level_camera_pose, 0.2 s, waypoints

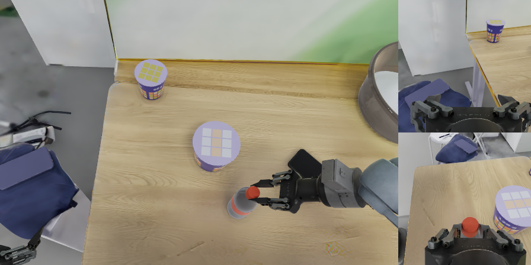R 206 725 193, -63 77 14, 21 0 98, 32. L -324 763 127, 18 58 80, 98 1 -22, 103. Camera 907, 9 90 43, 99 -10 0
R551681298437577514521500598032 L419691282518558580598501478103

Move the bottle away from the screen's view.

R551677298437577513520500598018
